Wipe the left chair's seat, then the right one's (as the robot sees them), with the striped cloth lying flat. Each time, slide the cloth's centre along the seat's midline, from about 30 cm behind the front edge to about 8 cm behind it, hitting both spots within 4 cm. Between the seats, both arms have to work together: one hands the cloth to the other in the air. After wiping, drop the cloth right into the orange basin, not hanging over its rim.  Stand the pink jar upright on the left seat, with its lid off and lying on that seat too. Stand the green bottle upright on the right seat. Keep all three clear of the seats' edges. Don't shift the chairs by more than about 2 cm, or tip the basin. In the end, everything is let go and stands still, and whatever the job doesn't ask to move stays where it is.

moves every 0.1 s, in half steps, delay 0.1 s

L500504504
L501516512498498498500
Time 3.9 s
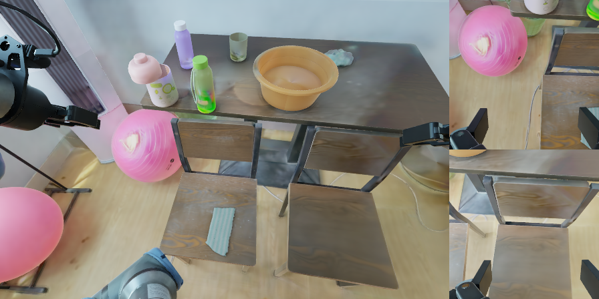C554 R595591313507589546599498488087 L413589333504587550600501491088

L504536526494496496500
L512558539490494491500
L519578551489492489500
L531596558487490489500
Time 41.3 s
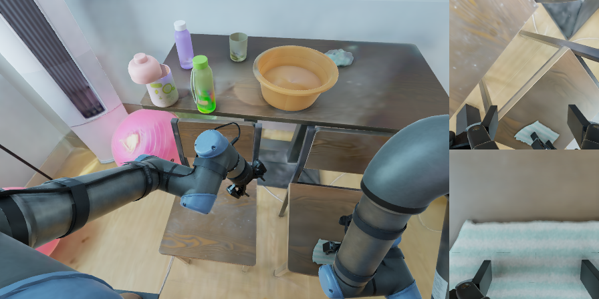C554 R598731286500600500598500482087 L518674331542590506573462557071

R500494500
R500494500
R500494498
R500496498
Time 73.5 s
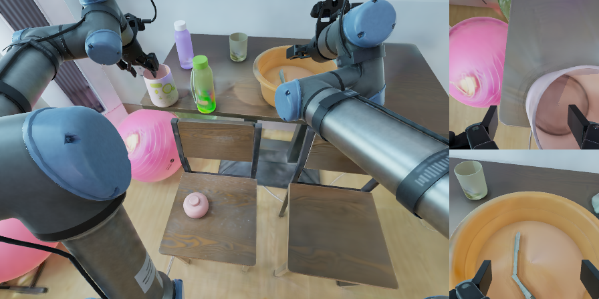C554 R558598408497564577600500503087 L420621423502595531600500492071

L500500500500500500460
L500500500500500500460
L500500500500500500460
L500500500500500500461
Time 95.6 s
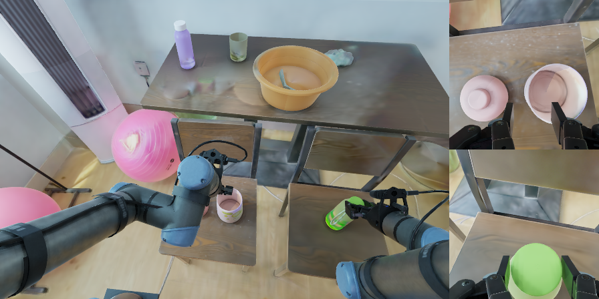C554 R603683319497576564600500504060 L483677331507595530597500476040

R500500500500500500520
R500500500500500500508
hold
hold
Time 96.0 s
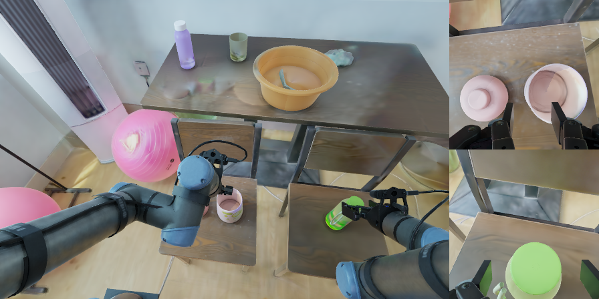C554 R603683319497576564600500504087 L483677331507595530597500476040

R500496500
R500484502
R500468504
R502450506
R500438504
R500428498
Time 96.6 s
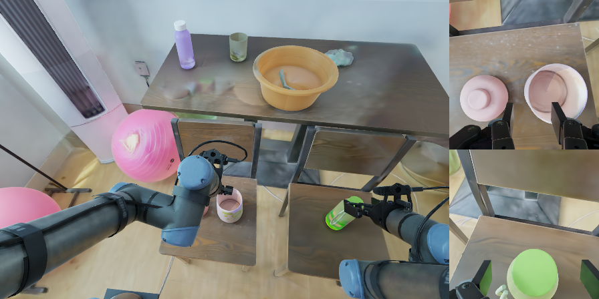C554 R603677319497577564600500504087 L483677331507595530597500476040

R498424492
R499424484
R499428480
R497438478
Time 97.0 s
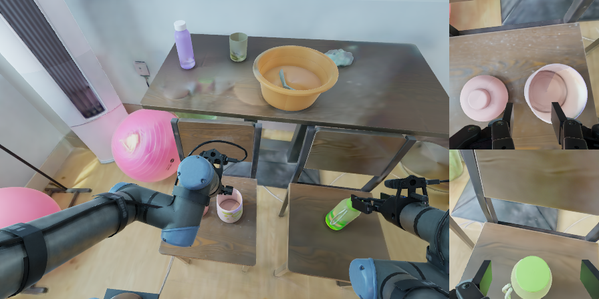C554 R603664317497577564600500504087 L483677331507595530597500476040

R497452480
R499470486
R500486494
R500494498
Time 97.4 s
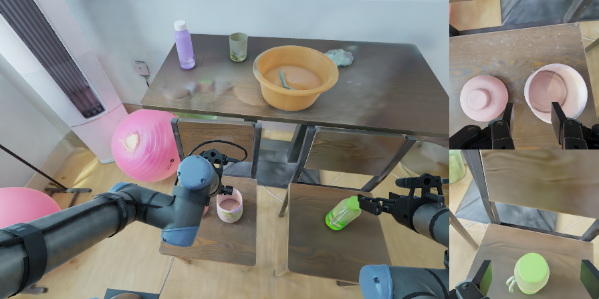C554 R603656314497576564600500504087 L483677331507595530597500476040

hold
hold
hold
hold
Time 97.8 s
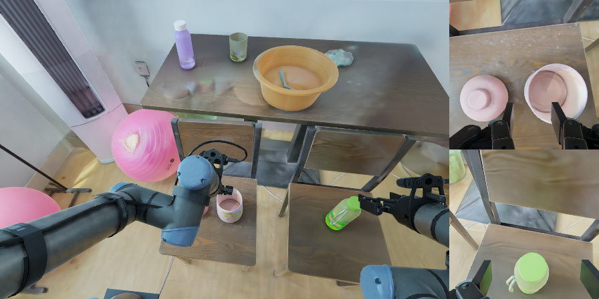C554 R603656314497576564600500504087 L483677331507595530597500476040

hold
hold
hold
hold
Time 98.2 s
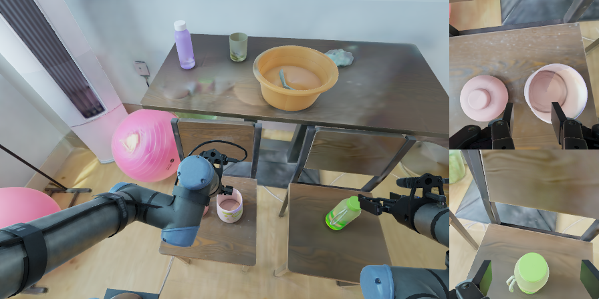C554 R603656314497576564600500504087 L483677331507595530597500476040

hold
hold
hold
hold
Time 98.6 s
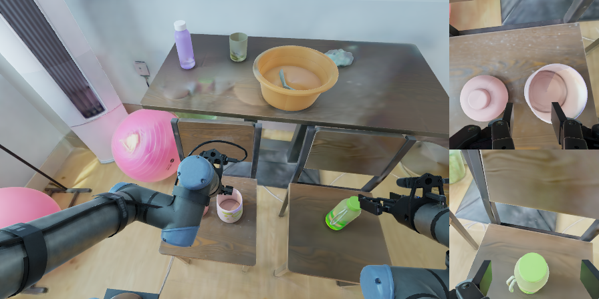C554 R603656314497576564600500504087 L483677331507595530597500476040

hold
hold
hold
hold
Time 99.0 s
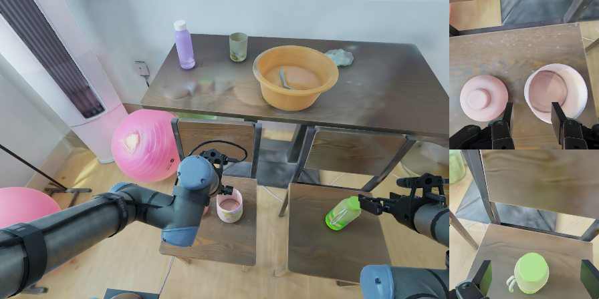C554 R603656314497576564600500504087 L483677331507595530597500476040

done
